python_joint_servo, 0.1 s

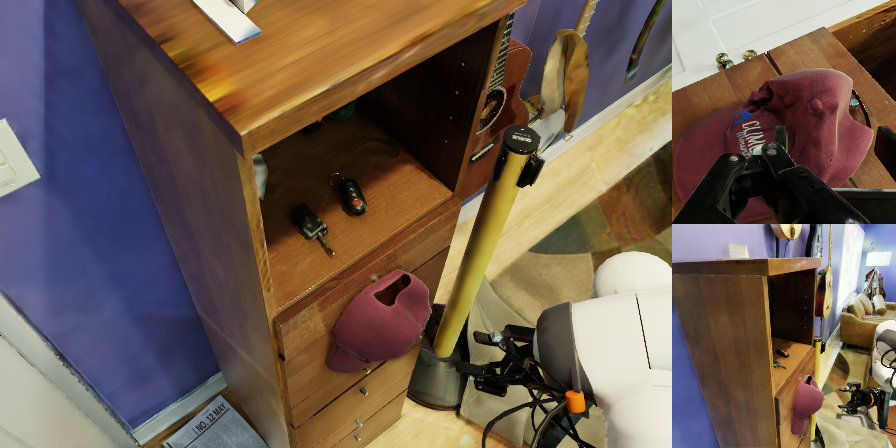R joints -15 50 -34 -130 94 47 -61, 436 -100 -172, 58 76 29, 15 -45 88, 63. Camera 220 293 764, 48 -30 -83, -53 -85 1
arm.servo_j([-0.259, 0.864, -0.590, -2.266, 1.644, 0.827, -1.065])
arm.gripper.move(0.063)

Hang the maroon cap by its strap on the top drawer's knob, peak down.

arm.servo_j([-0.289, 0.899, -0.578, -2.235, 1.631, 0.785, -1.081])
arm.gripper.move(0.062)
